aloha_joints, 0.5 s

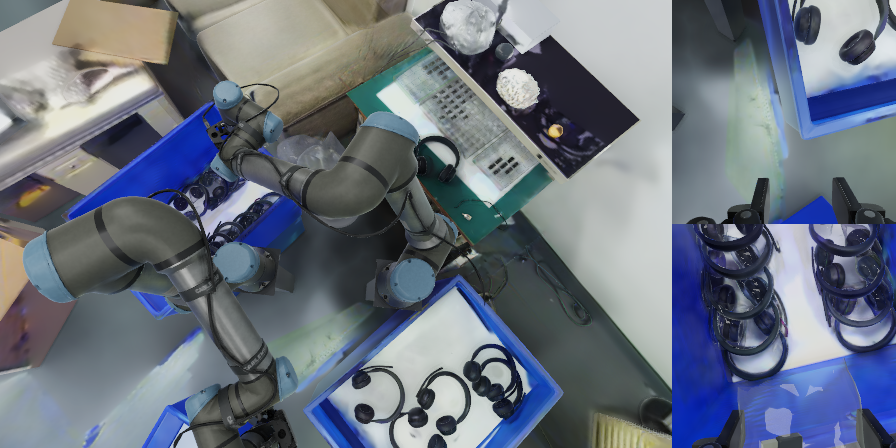R joints -26 -123 -85 -58 95 295, 400 326 80, -6 12 -99, 78 63 2, 76. L joints 125 -86 -122 -57 100 -89, -409 68 162, 2 -23 -97, -83 -55 11, 45. Camera -88 -43 1135, 24 2 -97, 10 -99 0
[2.176, -1.494, -2.136, -0.986, 1.752, -1.558, 0.51, -0.454, -2.153, -1.487, -1.018, 1.663, 5.149, 0.86]

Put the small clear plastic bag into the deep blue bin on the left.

[2.311, -1.671, -2.004, -0.924, 1.807, -1.670, 0.51, -0.358, -2.354, -1.175, -1.212, 1.520, 5.018, 0.41]
